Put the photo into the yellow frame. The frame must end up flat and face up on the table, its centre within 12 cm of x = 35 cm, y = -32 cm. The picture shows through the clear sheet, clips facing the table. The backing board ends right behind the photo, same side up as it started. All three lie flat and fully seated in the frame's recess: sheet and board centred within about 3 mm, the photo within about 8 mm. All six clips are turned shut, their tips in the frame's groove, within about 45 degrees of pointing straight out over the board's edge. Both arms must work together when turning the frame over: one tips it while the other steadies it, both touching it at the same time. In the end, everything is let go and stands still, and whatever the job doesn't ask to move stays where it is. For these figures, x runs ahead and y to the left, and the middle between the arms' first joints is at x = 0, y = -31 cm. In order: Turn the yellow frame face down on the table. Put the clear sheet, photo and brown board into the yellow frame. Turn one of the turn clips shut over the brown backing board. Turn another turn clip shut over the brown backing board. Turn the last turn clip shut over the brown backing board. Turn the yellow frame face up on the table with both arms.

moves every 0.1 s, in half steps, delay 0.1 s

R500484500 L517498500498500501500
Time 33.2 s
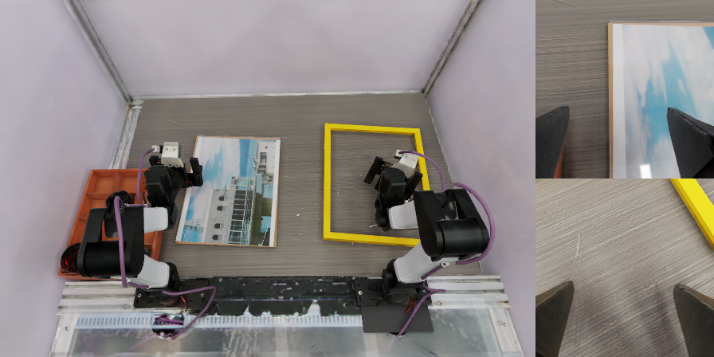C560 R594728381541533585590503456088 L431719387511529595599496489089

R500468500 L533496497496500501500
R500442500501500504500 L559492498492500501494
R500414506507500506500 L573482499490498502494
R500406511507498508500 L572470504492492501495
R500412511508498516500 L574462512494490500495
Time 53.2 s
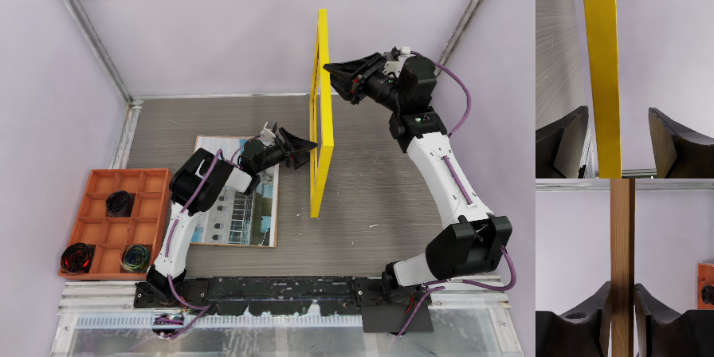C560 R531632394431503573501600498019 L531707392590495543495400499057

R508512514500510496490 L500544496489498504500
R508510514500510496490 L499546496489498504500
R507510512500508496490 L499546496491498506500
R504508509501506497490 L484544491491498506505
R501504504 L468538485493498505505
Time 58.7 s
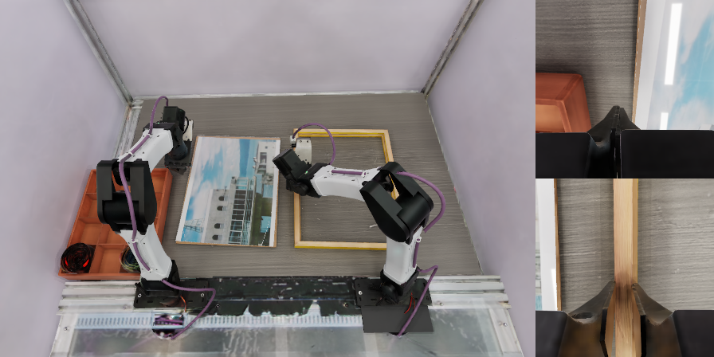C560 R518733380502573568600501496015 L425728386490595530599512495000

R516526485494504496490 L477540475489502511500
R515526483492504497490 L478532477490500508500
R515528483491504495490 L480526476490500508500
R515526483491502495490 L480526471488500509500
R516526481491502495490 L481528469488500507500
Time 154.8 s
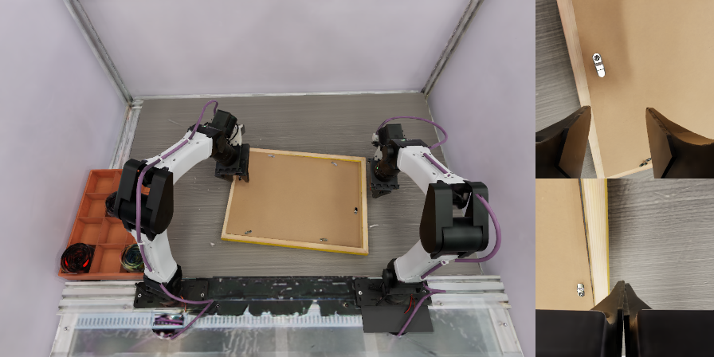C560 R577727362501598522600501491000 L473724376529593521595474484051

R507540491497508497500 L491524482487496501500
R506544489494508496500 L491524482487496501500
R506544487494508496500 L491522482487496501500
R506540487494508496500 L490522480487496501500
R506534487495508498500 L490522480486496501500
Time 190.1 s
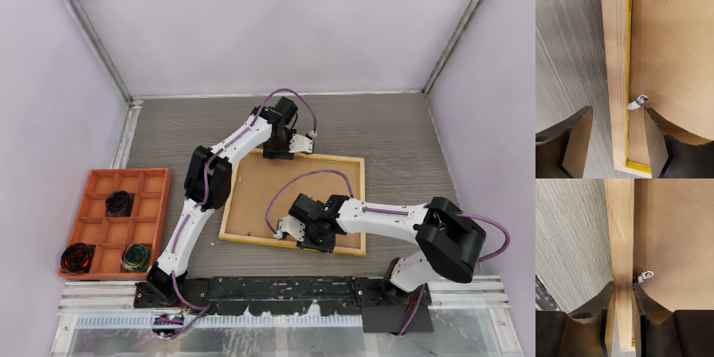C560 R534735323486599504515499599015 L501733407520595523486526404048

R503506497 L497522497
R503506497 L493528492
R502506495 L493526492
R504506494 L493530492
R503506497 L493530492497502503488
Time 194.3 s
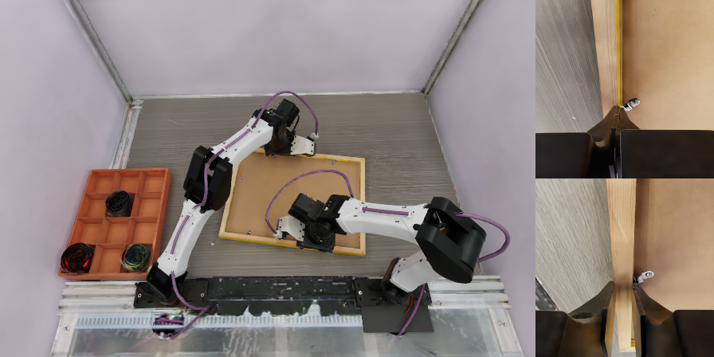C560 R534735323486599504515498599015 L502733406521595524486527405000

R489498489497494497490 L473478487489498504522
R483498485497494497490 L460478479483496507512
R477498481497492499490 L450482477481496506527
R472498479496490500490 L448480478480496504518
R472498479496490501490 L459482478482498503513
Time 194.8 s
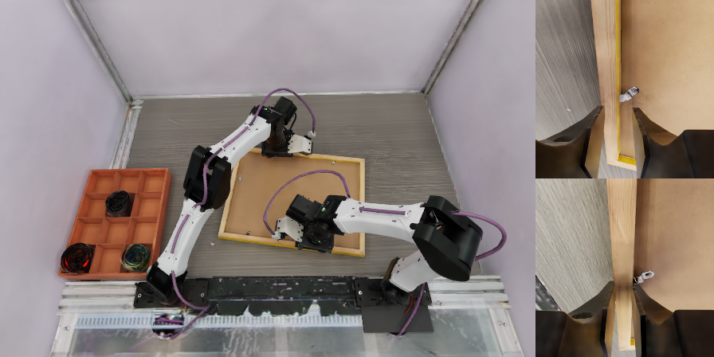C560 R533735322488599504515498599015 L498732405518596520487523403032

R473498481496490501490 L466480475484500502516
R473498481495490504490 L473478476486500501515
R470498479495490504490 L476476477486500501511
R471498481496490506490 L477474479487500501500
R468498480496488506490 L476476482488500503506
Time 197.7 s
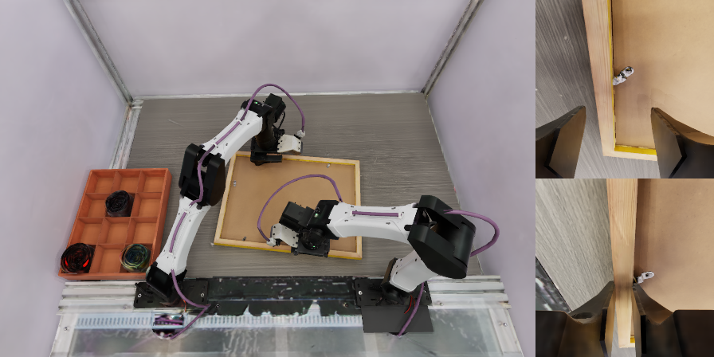C560 R531735320490599504512497599015 L490732401515599508489510401060

R474498489495492509490
R474498489495492509490
R474498489495492509490
R474498489495492509490
R474498489495492509490 L505504502
R474498489495492509490 L510504504502500499500
R474496489495492509490 L521506509501502497500
R474498489495492509490 L529508514503502497500
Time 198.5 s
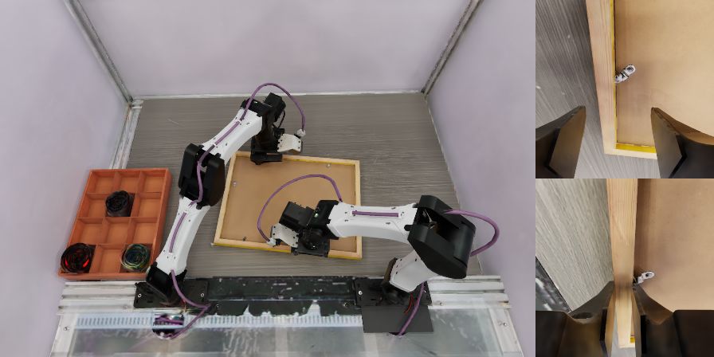C560 R531735320490599504512497599015 L490731401515598509489511401060

R474496489495492509490 L529510512
R473498487495492509490 L525530503498504501500
R474498489495492509490 L521550494491504504500
R474498489495492509490 L519558493491504504500
R474498489495492509490 L518556491491502504500
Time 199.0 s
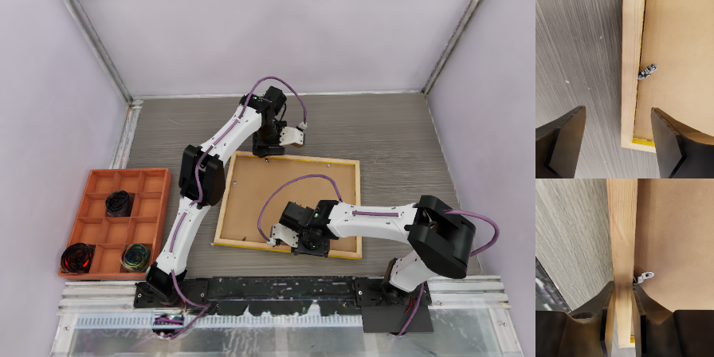C560 R531735320490599504512497599015 L493726406519597515489518402060

R474498489495492509490 L512558487489502504500
R474498489495492509490 L510562487491502504500
R474498489495492509490 L510564487491502504500
R474498489495492509490 L507566486491502506500
R474498489495492509490 L507562486490502506500
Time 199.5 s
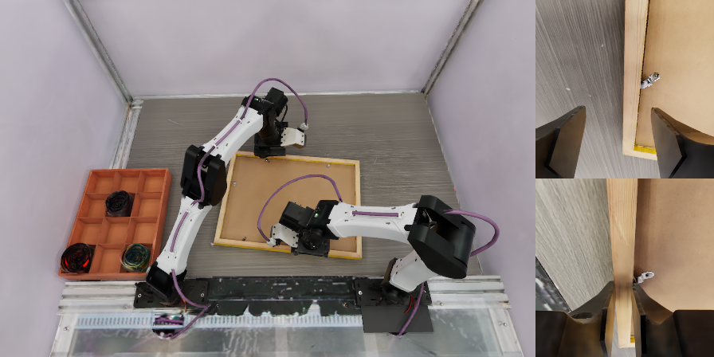C560 R531735320490599504512497599015 L494728406520597515489517402060

R474498489495492509490 L508556488491502506500
R474498489495492509490 L508550488491502504500
R474498489495492509490 L508552488491502504500
R474498489495492509490 L507552486491502504500
R474498489495492509490 L507552486491502506500
R474498489495492509490 L506548487491502506500
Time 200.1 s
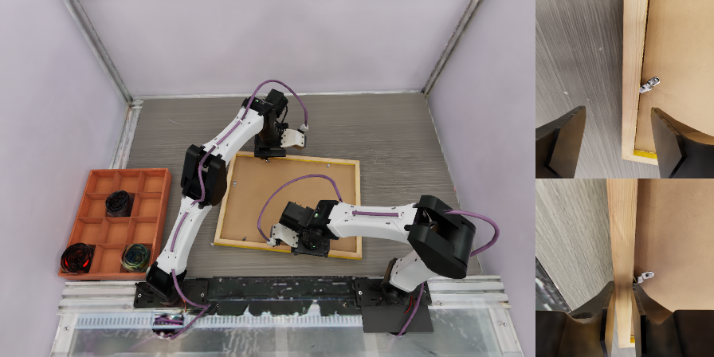C560 R531735320490599504512497599015 L494730406520597515489517402060

R474498489495492509490 L503540486491502506500
R473498487495492509490 L501522491494500502500
R474498489495492509490 L498510494
R474498489495492509490 L498510494
R474498489495492509490 L502504493
R474498489495492509490 L504500494
R474498489495492509490 L506500493
R473498487495492509490 L506502493
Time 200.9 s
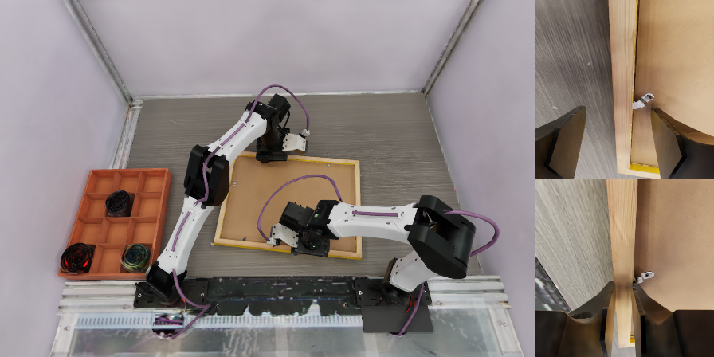C560 R531735320490599504512497599015 L495734405518598512487515402060

R474498489495492509490 L506506493
R474498489495492509490 L506510493
R474498489495492509490 L506510493
R474498489495492509490 L506510493
R473498487495492509490 L506510493
R474498489495492509490 L506510493
R474498489495492509490 L506510493
R474498489495492509490 L506510493
R474498489495492509490 L504510494
R473498487495490509490 L504508494
R474498489495492509490 L507498495
R474498489495492509490 L509488494
R474498489495492509490 L510488494
R474498489495492509490 L509490494
R474498489495492509490 L504494494
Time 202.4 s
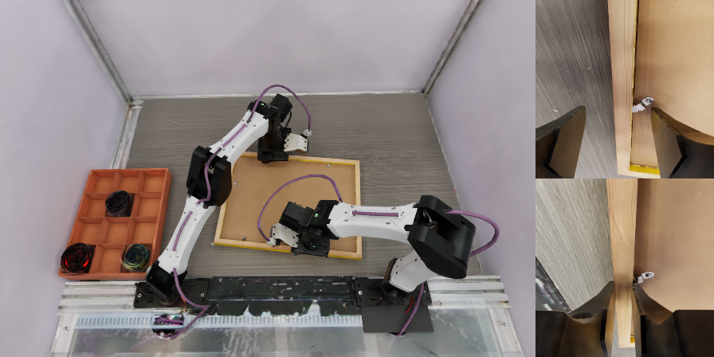C560 R531735320490599504512497599015 L496734405518598512487514402060

R473498487495492509490 L499500496
R474496489495492509490 L497504497
R474496489495492509490 L495510498
R474498489495492509490 L495508498
R474498489495492509490 L495508498
R473498487495492509490 L495508498
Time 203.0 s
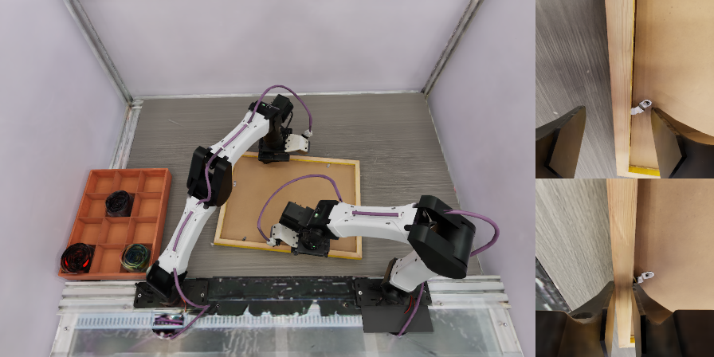C560 R531735320490599504512497599015 L497734405518598512487514402060

R474496489495492509490 L495508498
R474498489495492509490 L495508498
R474498489495492509490 L495508498
R474498489495492509490 L495508498
R474498489495492509490 L495508498
R474498489495492509490 L493508498498498501482
R474498489495492509490 L488508498498498501482
R474498489495492509490 L489510500500500500469
R473498487495492509490 L488508509502500499481
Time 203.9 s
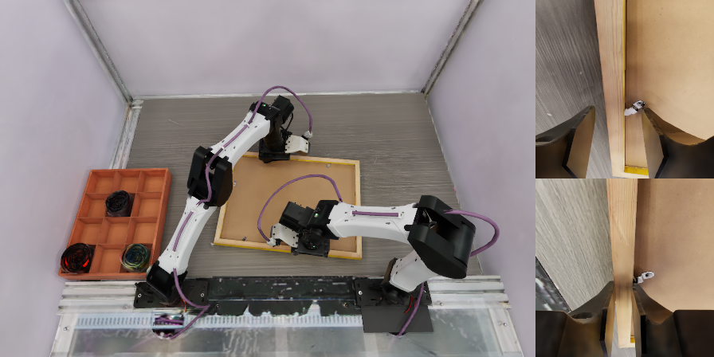C560 R531735320490599504512497599015 L497735403517598510487512402041

R473496487495492509490 L490508513504500499474
R474498489495492509490 L493508516506500498482
R474498489495492509490 L493508516504500499472
R474498489495492509490 L494510511502498499476
R474498489495490509490 L494510511502498499476
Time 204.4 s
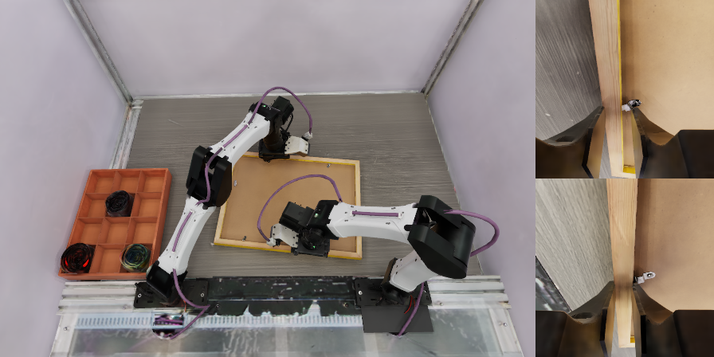C560 R531735320491599504512497599015 L496735403517598510486512402025

R474498489495490509490 L494510511502498499476
R474498489495492509490 L494510511
R474498489495492509490 L494510511
R474498489495492509490 L494510511
R474498489495490509490 L492510512
R474498489495492509490 L492510512
R474498489495492509490 L492510512
R474498489495492509490 L494510511
R474498489495492509490 L494510511
R487496494495492509521 L497504503502498499514
R500496500495492509521 L499500496502498499511
R499474498495490509540 L499480496506498498531
R498454507500490506524 L494460490506498498521
R498438512504492505529 L494442490507498497529
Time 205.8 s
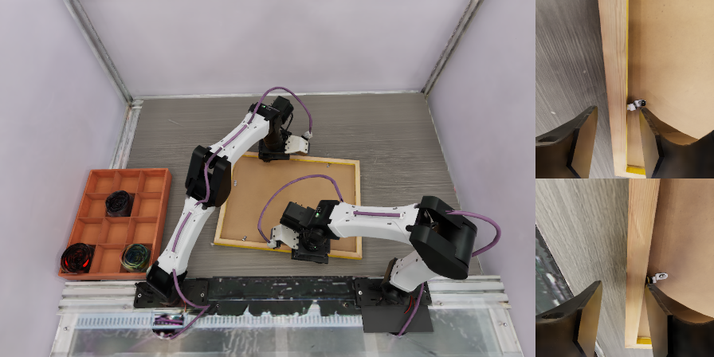C560 R531735317489599498510503599046 L497734404518597514487516402046

R494422522509496505515 L492428486508498499515
R493424524509502507510 L486428486508492499511
R501438525509508507500 L480430488506486498500
R519452531508522503500 L468428489507472495500
R530458538507536502500 L459424488507460495500
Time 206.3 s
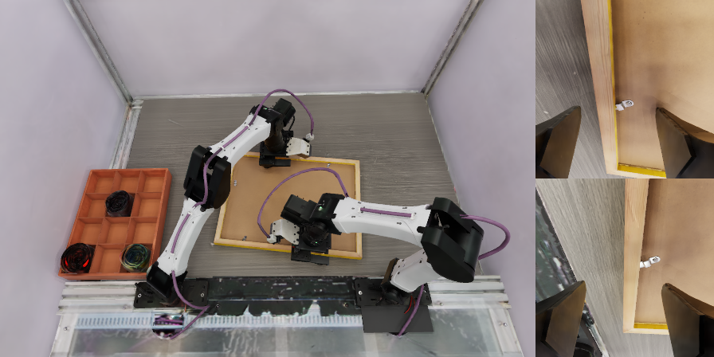C560 R530729318487599498511503599068 L497734401517598512489514402068

R534456542510548503500 L451422485507450495500
R536454546510554504500 L452416493510444494500
R535454544510556504500 L447416495510440494500
R537454544510556503500 L443420497510436494500
R539460545509556501500 L439426498510434494500
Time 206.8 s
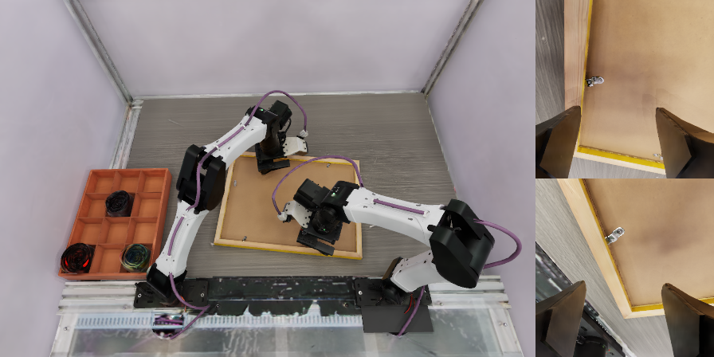C560 R537726325487599503538502592068 L492731393514598510513509401068

R537460545509556501500 L436430497511434496500
R539464549510558503500 L436436495511434496500
R538468554512558504500 L436440495511436496500
R539470555512558504500 L435446494511436496500
R542474557514558503500 L436448495511434496500
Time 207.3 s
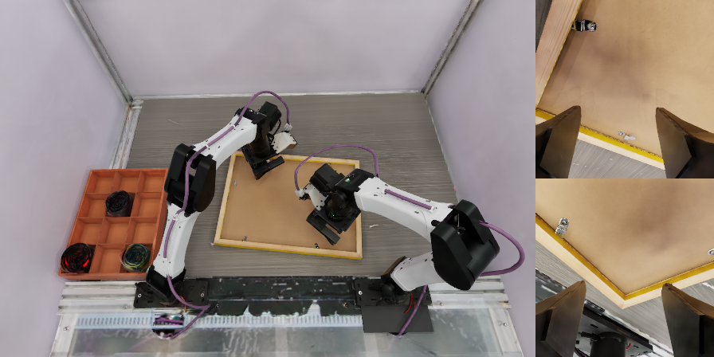C560 R546725331491599506568502573068 L484730388510599510546504411068

R541476555513556501500 L435450494511434496500
R542480557513556501500 L436452495514434497500
R541482559513556501500 L435452494514436497500
R541484561513556501500 L436454495512436497500
R542488563513556499500 L438454495512436497500
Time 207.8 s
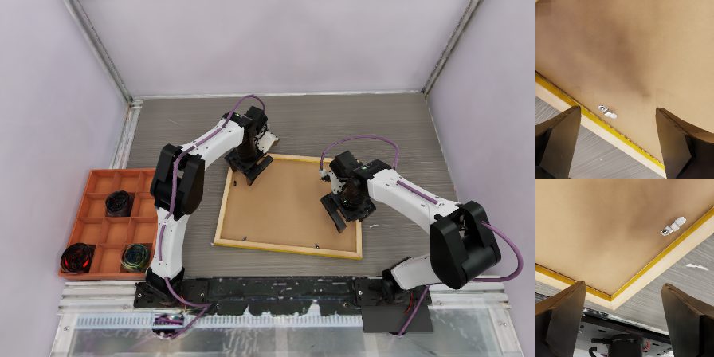C560 R555725338494599509589501546068 L475731381507599509573501432068

R540488564513556499500 L438458496512438497500
R528484554513542499500 L451458500513452499500
R524482555514538499500 L454460503514454499500
R519480553514536499500 L460462507515458500500
R521480554514536499500 L457464504513458501500
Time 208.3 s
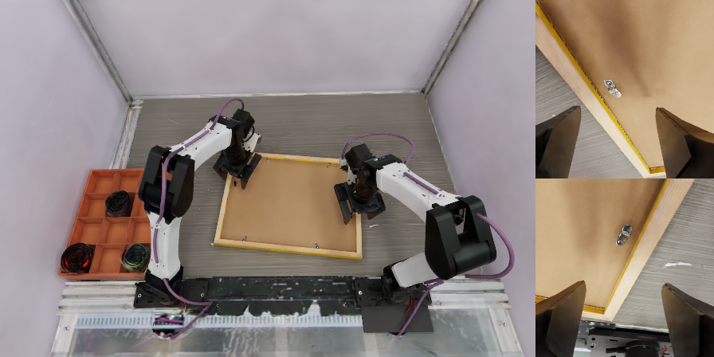C560 R561728343497599510598501519068 L469731377505600507590499456068

R518480546514528497500 L462460513513468501500
R514484540514526497500 L468466517516470502500
R508486538514524497500 L471470518516472502500
R510490537514528497500 L472474516514470503500
R511494534514528497500 L472474516513470501500
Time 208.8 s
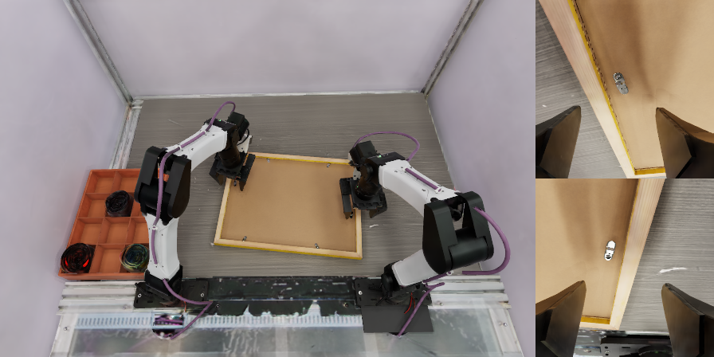C560 R563729347499599511600501504068 L466733375504600506596498471068

R511496528511528496500 L471474520514472503500
R510500524511526496500 L473476519514474503500
R509500518509520494500 L476472520514480503500
R510496513507514495500 L476470520514484503500
R511492513507510495500 L474468521512488504500
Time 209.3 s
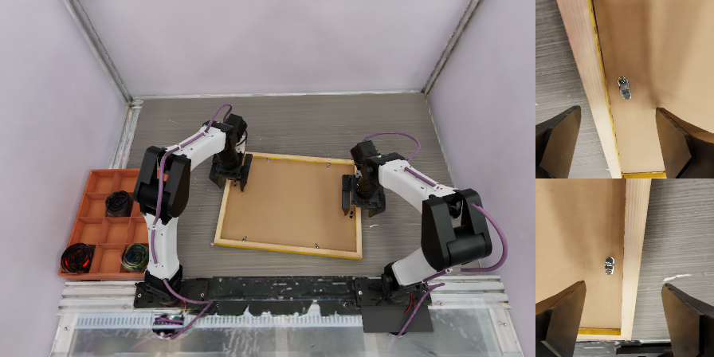C560 R563731349500599514600501491068 L466734375504600506598497483068

R511490513507506495500 L473468519513492506500
R511490513507506495500 L473468519513492506500
R511490513507504495500 L475468519513494506500
R511490511505504496500 L477468518512494504500
R506490510505502496500 L484472513510496503500
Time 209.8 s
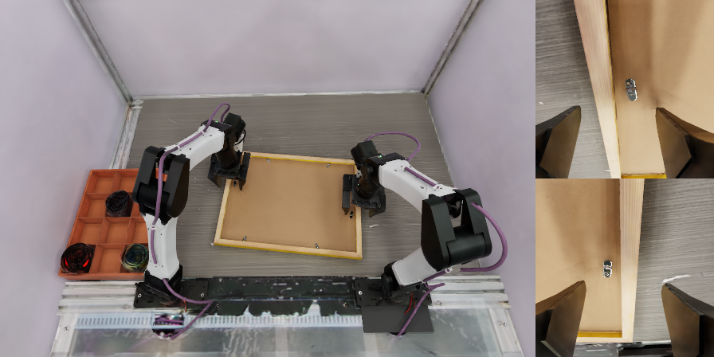C560 R564731349502599514599500489068 L464733376502600508599499486068

R503490507 L492482507507498502500
R500490506 L498494501
R498490507 L501504497
R496490506 L503506497
R496490506 L503506497
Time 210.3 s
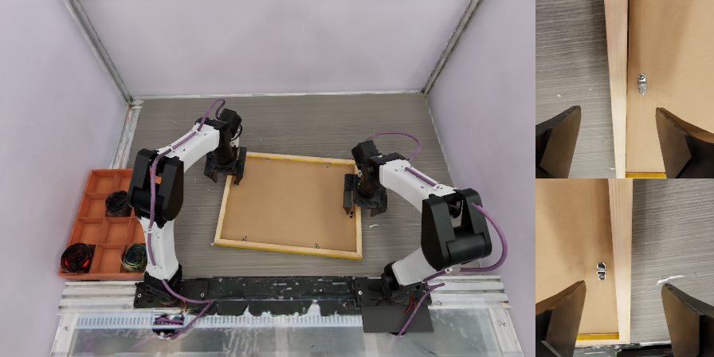C560 R565731350504599515599498487068 L462730378501599513599500488068

R496490506 L503506497
R497492503 L503506497
L503506497
L503506497
R500502496 L503506497
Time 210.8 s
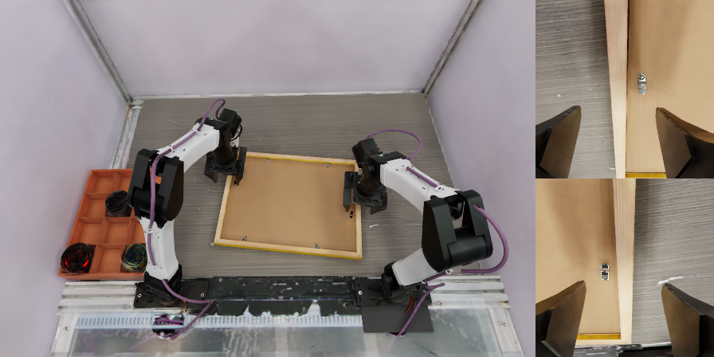C560 R565729351503598517599499487068 L462730378501599513599500488068

R500502496 L501506497
L501506497
L501504497
L501504497
L501504497
L501504497
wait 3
R501504502 L501506502
R502506506 L501508504
R501514508 L501516504
R501520513 L502520506
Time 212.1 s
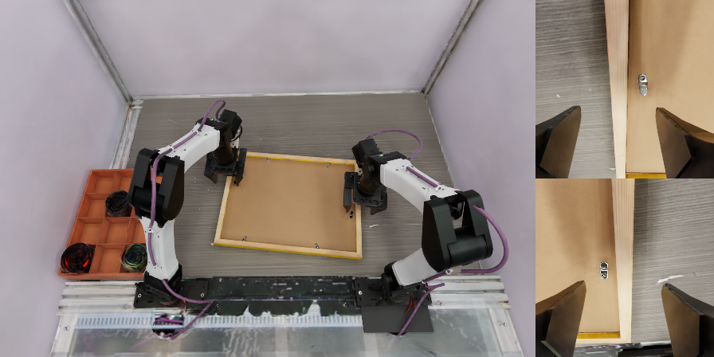C560 R565729351503599517599499487068 L462731377501599512599501488068

R501522513 L503516507
R500526511 L503516507
R501528508 L503514507
R502530506 L503516507
R503530503 L502512506
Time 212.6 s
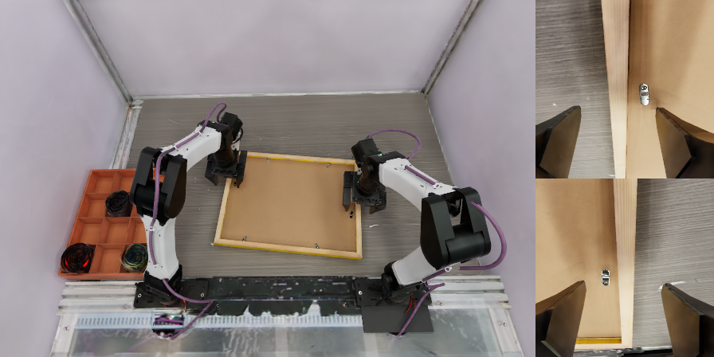C560 R564731352503598518599499487068 L462734377501599512599501488068

R504534499 L503512507
R502534495 L503510507
R502532495 L502508506
R504528494 L502508506
R504524494 L502508506
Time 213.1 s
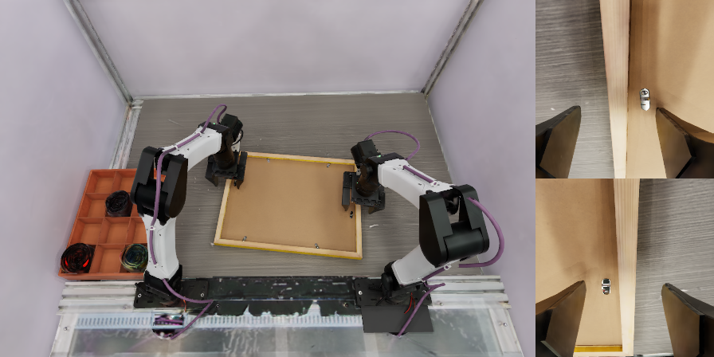C560 R564733353503598518599499487068 L462735377501599512599501488068

R504522494 L503508507
R503522492 L503508507
R503522492 L502508506
R503518492 L503508507
R503512497 L503508507
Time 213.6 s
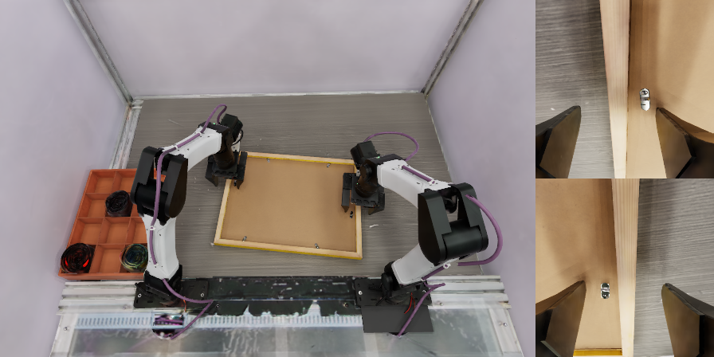C560 R565734353503598517599499487068 L462735377501599512599501488068

R500504500 L502508506
R500504500 L502508506
R500504500 L502508506
R502504499 L502508506
R502504499 L503506507
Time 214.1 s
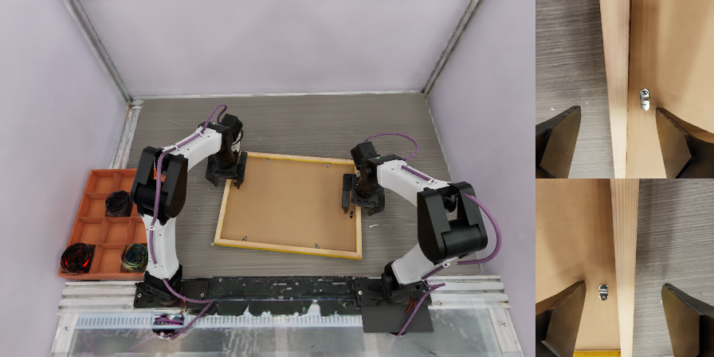C560 R565735352503599517599499488068 L462735377501599512599501488068

R502504499 L504504509
L504504509
L504504509
L504504509
L504504509
L504504509
L504504509
L504504509
L504504509
L504504509
L504504509
L501496508
L501490508
L501490508
L501490508
L501494508
L501500508
L501504508
L501508508
L501508508
R501504497 L501508508
L501508508
L501508508
L501508508
L501508508
L501508508
L501508508
L503502512
L502500516
L503498518
L502498521
L502498521
L502500521
L502498521
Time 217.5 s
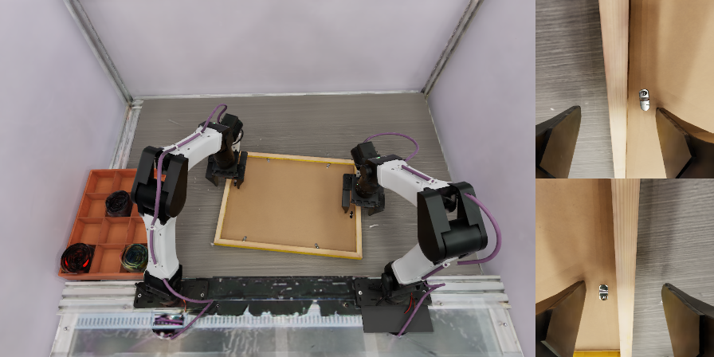C560 R565735352503599517599499488068 L462735377501599511599501488068

L502498521
L502498521
L502498521
L502498521
L502498521
L504500526
L504500531
L504500531
L502500527
L500500526
L499502524
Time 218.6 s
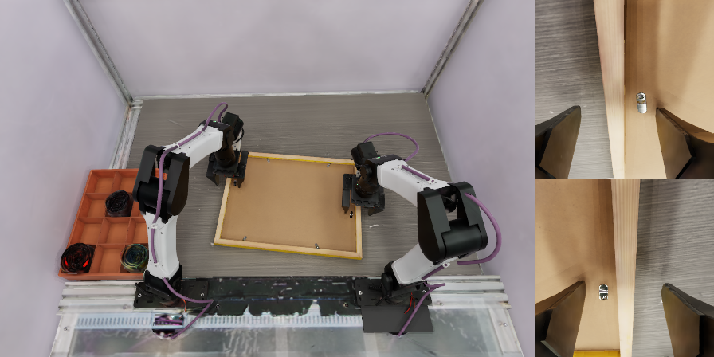C560 R565735352503599517599499488068 L463735378501599510599500487068

L500502526
L500502526
L500502526
L499502524
L500502526
L500502526
L499502524
L500502526
L499502524
R502504499500500500474 L500506528
R501506502500500500474 L501510530
R503506501499500498463 L501510530506500500474
R509506496498500494480 L501510530506500500474
R511506496497500493486 L497510529507500502480
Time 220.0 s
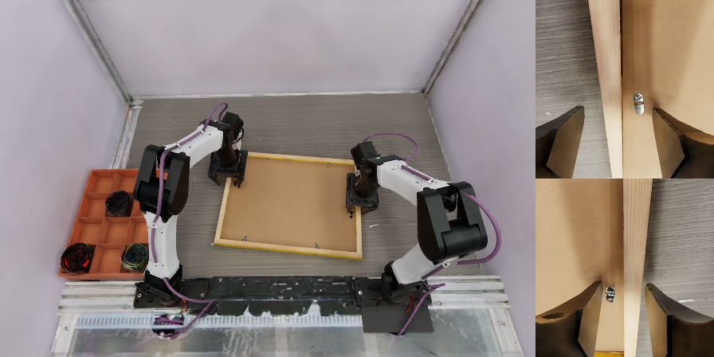C560 R563735353500598518599502488034 L464736378503600509599498487053

R512506493497500493500 L489510526507500506500
R510506494497500493500 L487508527507500508500
R510506492497500493500 L487508527507498508500
R510506492497500493500 L487508527507498508500
R510506494498500494486 L487508527507498508481
R510506492498500494486 L487508527507500508481
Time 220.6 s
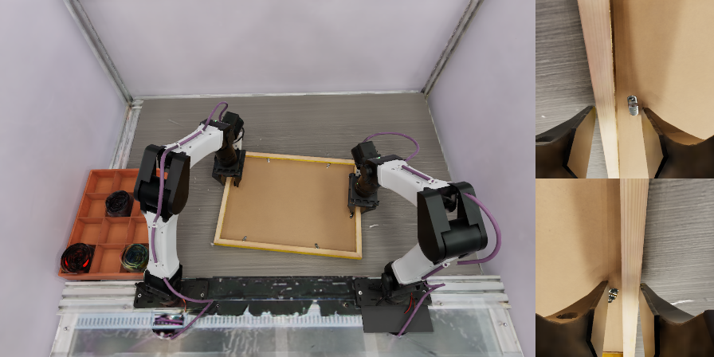C560 R564735354500598518599502488026 L465736379505599509599496487040

R508506493498500494487 L484508526507500508486
R503504492496500495495 L490510523507500506495
R502504493 L492510523507500506495
R502504493 L492510523507500506500
R502504493 L492510523507500506506
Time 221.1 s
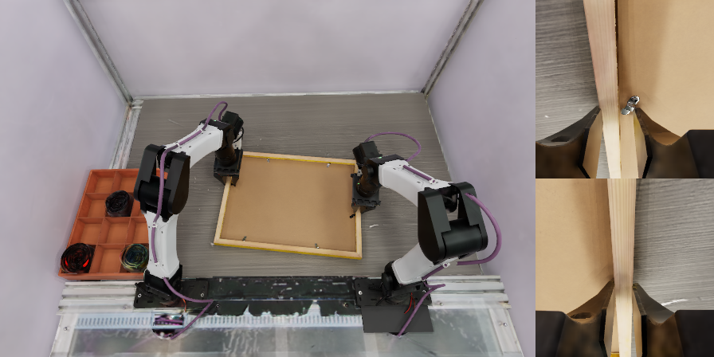C560 R565735354501598518599501487015 L464735379504599509599497487029

R502504493497500497485 L492510523507500506490
R502504493497500497485 L492510523507500506490
R500504494497500497487 L492510523506500504490
R500504494497500497487 L495510521506498504489
R500504494497500497487 L497510520507500502492
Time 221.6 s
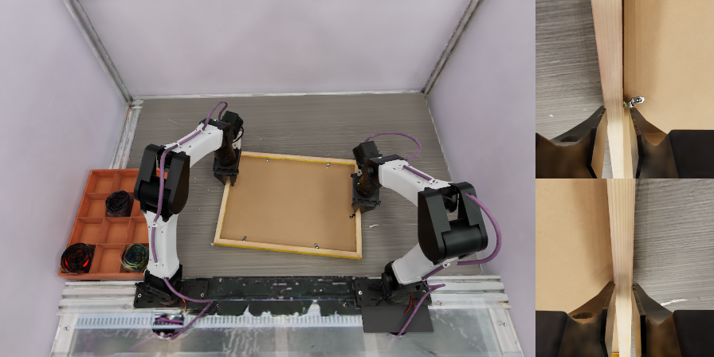C560 R565735354502598518599501488015 L463735379502600510599499487020

R500504494 L499510520507500502493
R500504494 L503510518
R500504494 L503510518
R500504494 L503510518
R500504494 L506510519506500498486
R500504494 L505510517506500498486
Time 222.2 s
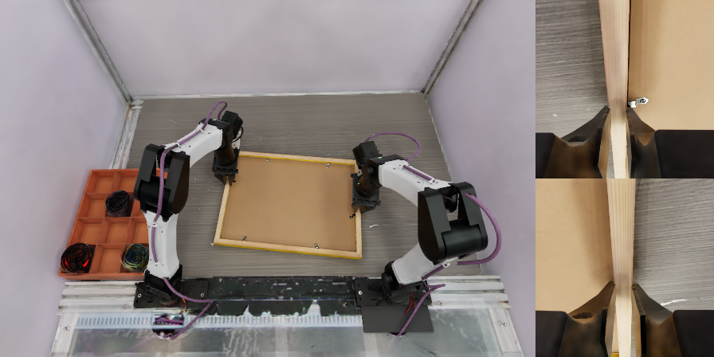C560 R565735354502598518599501488015 L462735380501600510599500488014

R500504494 L505510517506500498487
R500504494 L505510517
R500504494 L506510519
R500504494 L506510519
R500504494 L506510519
R500504494 L506510519
R500504494 L505510517
R500504494 L505510517
R500504494 L506510519
R500504494 L505510517
R500504494 L506510519
R500498496497500497514 L506510519
R500492500497500497513 L505510517
R500480500497500497530 L506510519
R494468500498500501520 L506510519
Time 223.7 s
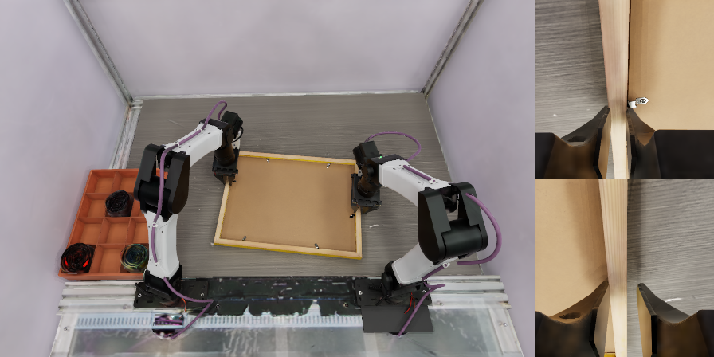C560 R566735353504598518599498488027 L462735380501600510599500488014

R491462499497500503532 L505510517
R490456502499500503519 L505510517
R490458506501502504519 L506510519
R490464506501502504507 L505510517
R489468504501500504505 L505510517
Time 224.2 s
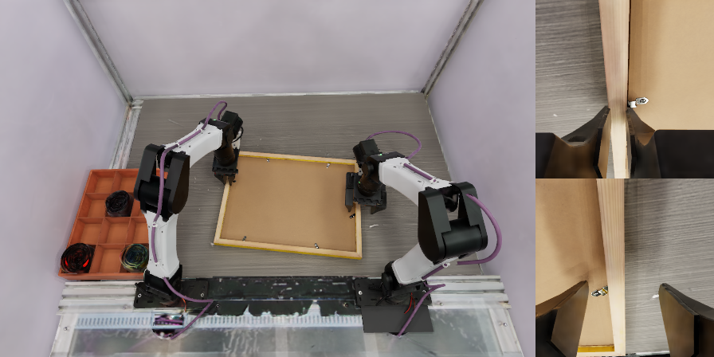C560 R567733353505599515599497488065 L462735380501600510599500488014

R490470506 L506510519
R488470509504500505500 L505510517
R489470511504502505500 L506510519
R488472509506502504500 L505510517
R491480506 L505510517
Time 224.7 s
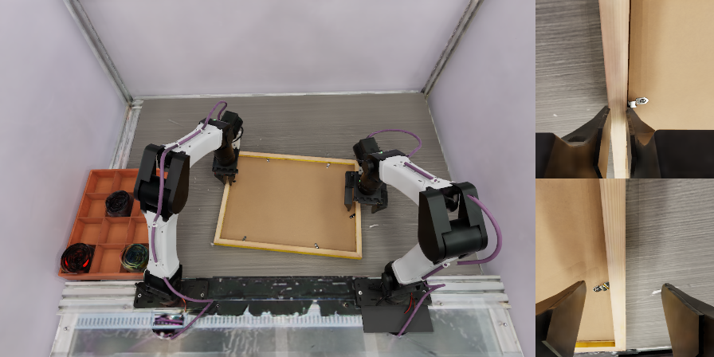C560 R566731353504599515599498488067 L462735380501600510599500488014

R493488498 L505510517
R495494498 L506510519
L505510517
L505510517
L506510519
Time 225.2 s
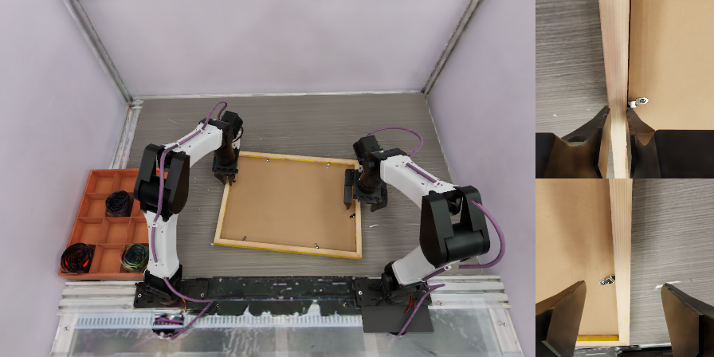C560 R565729353503599516599499487067 L462735380501600510599500488014

L506510519
L505510517
L505510517
L505510517
R501494502 L503506507506500498521
R501486502 L500500496506500498521
R501478502 L500480496506500498540
R501470502 L509460494504500494524
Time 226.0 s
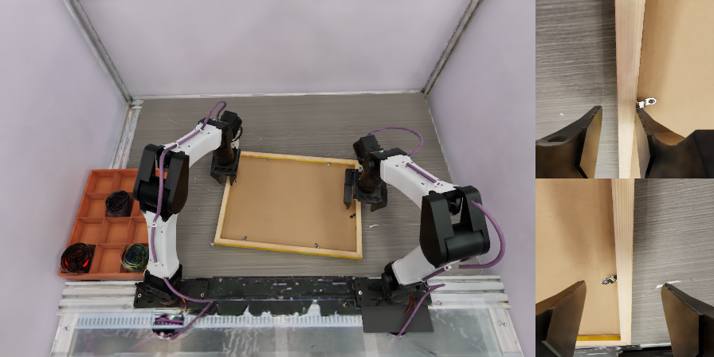C560 R565729353503599517599499487067 L461735380498599511599503488035

R502472499 L513444495502502495529
R502474495 L514426492502502493515
R489482494499498498500 L512420493504500488510
R473484496502498499500 L508418493506496483500
R447484502506500500500 L500414489509492473500
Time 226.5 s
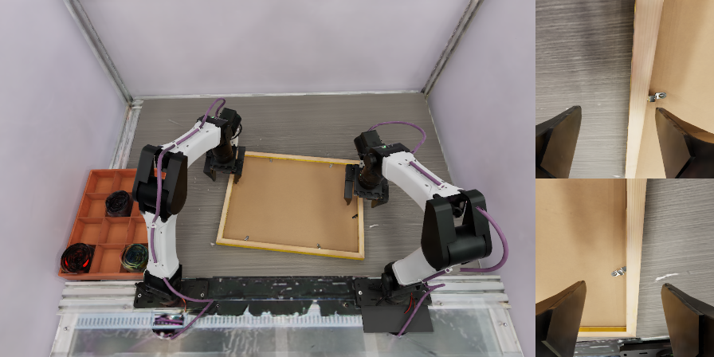C560 R564724354503598518599500488067 L461732381498599512599503488068

R430480508513502499500 L496404489513488467500
R430478513514506497500 L489406487514484464500
R429480517517508495495 L488410485513484463500
R429480522517510495495 L493416488515484462500
R429486522517512493500 L497420488514486460500
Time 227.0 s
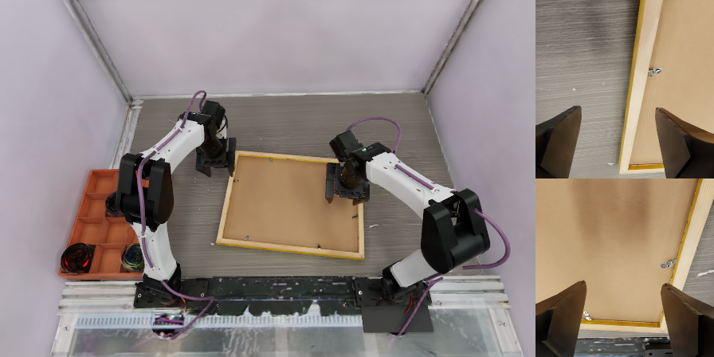C560 R549720355499597525600503492065 L458722381511598518599489496068

R425492523517512493500 L496418491516486459500
R426500525519512493500 L497414493518486458500
R428504524519512493500 L500412494518486458500
R426506530520512492500 L501412491520486458500
R422508535523512493500 L501412491519488456500
